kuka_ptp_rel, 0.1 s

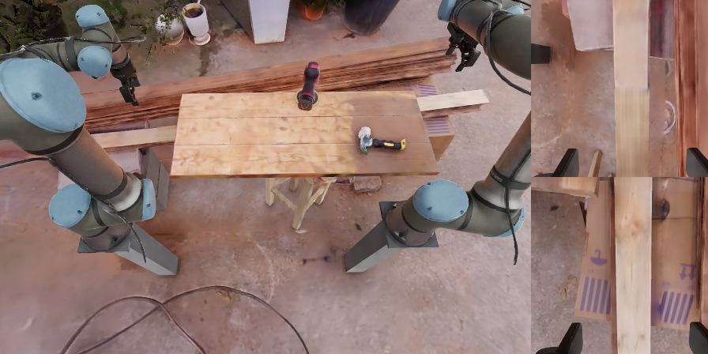R joints -101 -117 -86 -68 89 -109, 609 -763 830, -1 1 -100, 99 12 -1, 87. L joints -81 -90 -120 -61 89 -88, 456 438 833, 0 0 -100, 99 12 0, 88. Camera -301 -19 1667, 45 -1 -89, -1 -100 0

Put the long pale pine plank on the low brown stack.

R: PTP_REL {A1 -0.02, A2 0.11, A3 0.23, A4 -0.37, A5 0.00, A6 -0.02}
R: GRIP(87.6)
L: PTP_REL {A1 0.00, A2 0.12, A3 0.23, A4 -0.40, A5 0.00, A6 0.00}
